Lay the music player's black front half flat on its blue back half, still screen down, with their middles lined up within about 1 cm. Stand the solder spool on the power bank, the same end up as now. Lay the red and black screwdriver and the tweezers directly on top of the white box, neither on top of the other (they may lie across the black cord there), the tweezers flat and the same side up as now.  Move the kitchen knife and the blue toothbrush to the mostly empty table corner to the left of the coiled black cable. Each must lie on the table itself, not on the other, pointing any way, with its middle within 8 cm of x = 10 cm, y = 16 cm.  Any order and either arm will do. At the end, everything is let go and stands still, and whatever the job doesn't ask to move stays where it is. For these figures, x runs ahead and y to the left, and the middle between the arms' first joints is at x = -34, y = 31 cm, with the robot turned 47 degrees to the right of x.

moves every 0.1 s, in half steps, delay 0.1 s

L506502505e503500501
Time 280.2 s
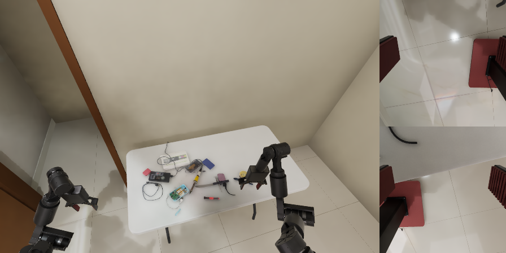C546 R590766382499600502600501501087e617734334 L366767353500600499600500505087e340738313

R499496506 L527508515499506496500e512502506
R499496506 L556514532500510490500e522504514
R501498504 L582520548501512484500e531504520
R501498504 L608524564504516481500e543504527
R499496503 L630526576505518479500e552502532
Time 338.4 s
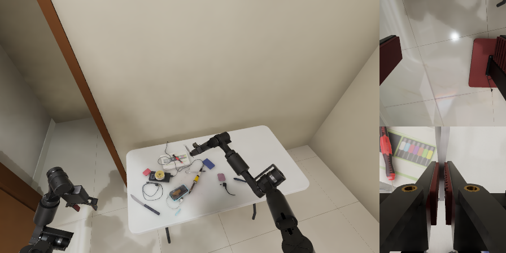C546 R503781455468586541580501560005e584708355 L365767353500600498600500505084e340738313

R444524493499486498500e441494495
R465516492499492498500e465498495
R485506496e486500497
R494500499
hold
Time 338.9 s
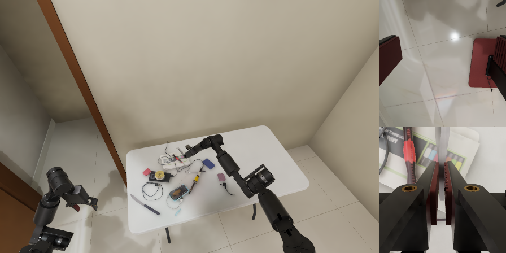C546 R495784454467586538576500565005e573707354 L365767353500600498600500505084e340738313

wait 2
R499510503
R498522504
R499528503
R500526500
R500520500
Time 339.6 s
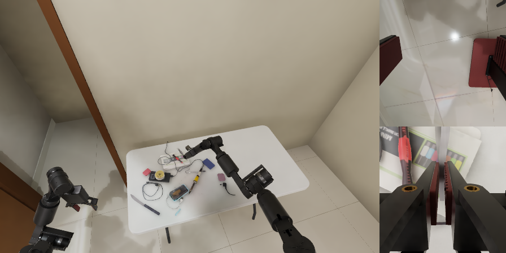C546 R495788455467586538576500565005e572707353 L365767353500600498600500505084e340738313

R500514500
R500510500
R500508500
R500504500500500500513
R502502499500500500513
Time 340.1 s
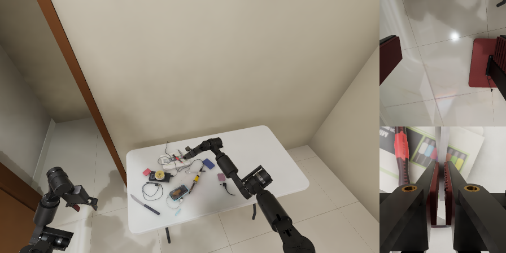C546 R495791455466586538576500565006e571708353 L365767353500600498600500505084e340738313

R502478499500500500511
R500454500
R498428501500500500534
R499414503501500502534
R501446502501500502525
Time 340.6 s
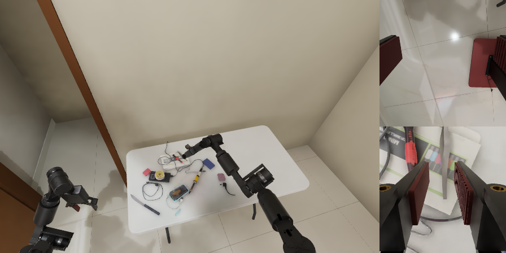C546 R495782454467586538576501565035e572706354 L365767353500600498600500505084e340738313

R502482503500500500507
hold
hold
hold
hold
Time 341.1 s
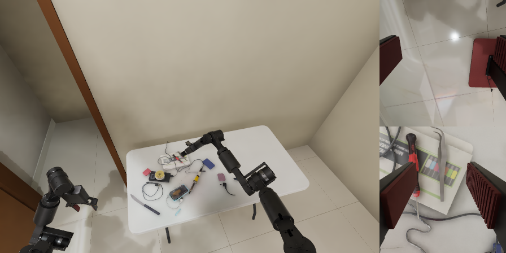C546 R495776455466586538576501565050e574704355 L365767353500600498600500505084e340738313

R508500502e510504500
R533504509502498499500e531508503
R566512515503494498500e558512504
R600516518504492499500e587512503
R628520516503490498500e612512500
R651524508504488495500e626506493
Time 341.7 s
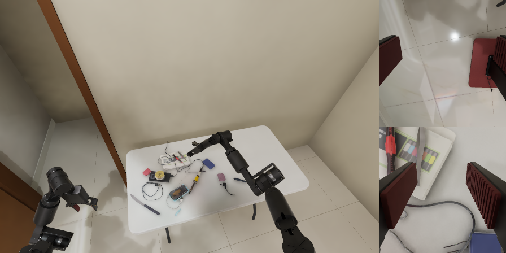C546 R509779457464585538572499569050e587706355 L365767353500600498600500505084e340738313

R664524491503486493500e640498484
R674526470502482492500e649488473
R675526450500480490500e649474463
R673526430496478488500e644460455
R663524412494478487500e632446448
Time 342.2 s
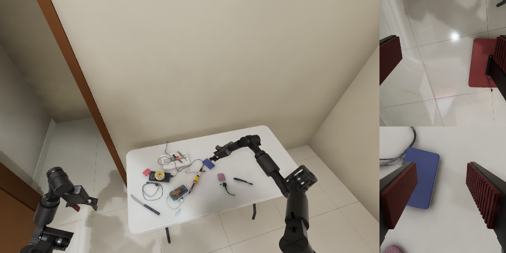C546 R549784450463587533558494581050e621703350 L365767353500600498600500505084e340738313

R649520400490480490500e617436444
R634516391489480491500e601430442
R616510391487482492500e582428446
R598506399487486492500e565430453
R578502412488490494500e546438461
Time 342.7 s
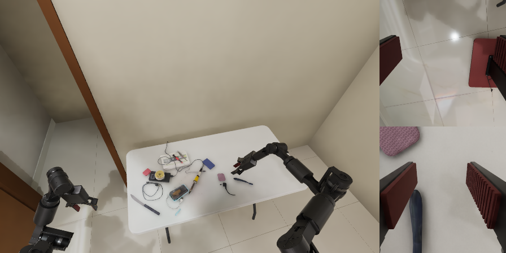C546 R581787424465592519541497591050e647688337 L365767353500600498600500505084e340738313

R556498433491492497500e533452470
R533498460494496499500e519470482
R514500485e509488492
R505500497
hold
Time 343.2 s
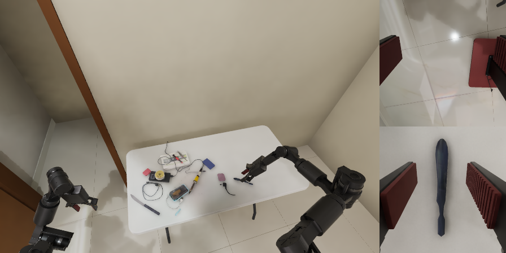C546 R591787413466593512536501593050e653679332 L365767353500600498600500505084e340738313

hold
hold
hold
R500512500500500500482
R500522500500500500482
R503526501500500500487
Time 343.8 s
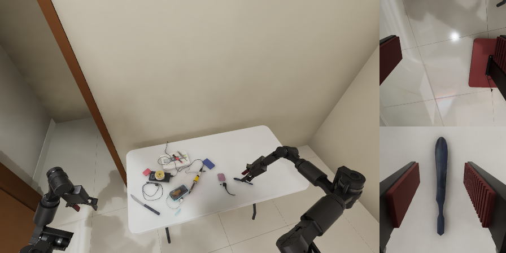C546 R591789413466593512536501593029e653680332 L365767353500600498600500505084e340738313

R500528500
R499528498
R499528498
R500522500
R500516500
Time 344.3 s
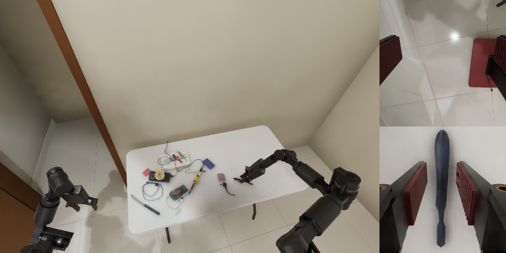C546 R591795413466593512536501593030e652683332 L365767353500600498600500505084e340738313

R500510500
R500508500
R500506500500500500480
R500502500500500500480
R501500502500500500486
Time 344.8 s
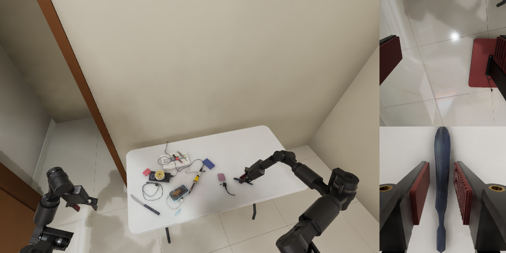C546 R591797413466593512536501593019e652685332 L365767353500600498600500505084e340738313

hold
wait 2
R502492499500500500507
R502484499
R497464499
R500444500
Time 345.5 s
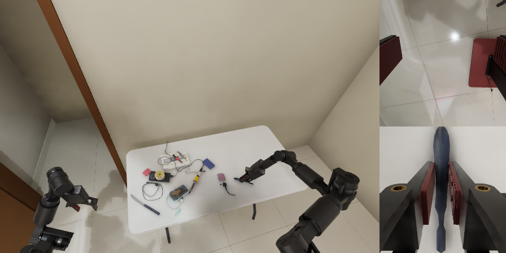C546 R591795412466593512536501593014e652683332 L365767353500600498600500505084e340738313

R483424497502494499500
R469414490502490499500
R444410485500492500500
R429412478
R415420476
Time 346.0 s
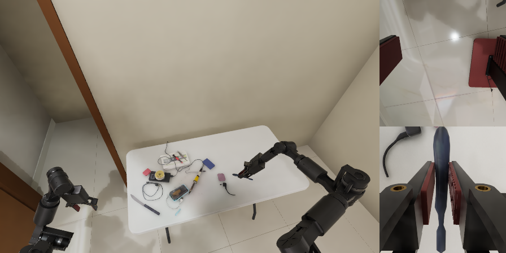C546 R583776410466593510533502594014e653675332 L365767353500600498600500505084e340738313

R409428473
R405430471
R405430471
R443458484
R479486495
